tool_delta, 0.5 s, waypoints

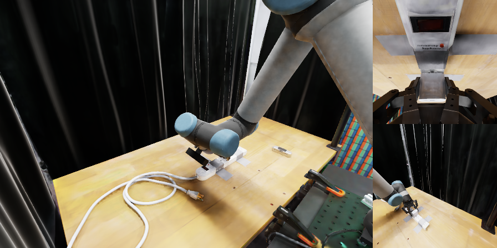R 158 461 654, 55 71 44, -63 0 78, 39. Camera 515, 1 44 90, 100 -1 0

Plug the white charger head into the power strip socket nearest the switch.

R503500503500500500461
